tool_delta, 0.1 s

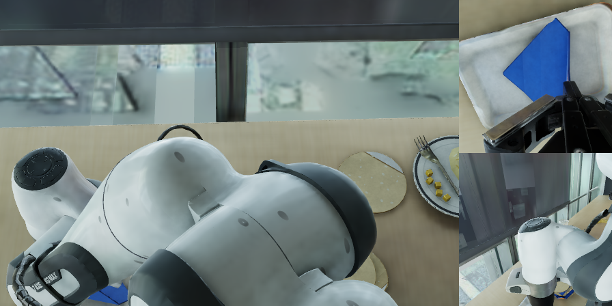R -238 1130 467, 0 100 -3, -19 -3 -98, 2. Camera 1211, 0 85 53, 100 0 0

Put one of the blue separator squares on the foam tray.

R500515500503500501498
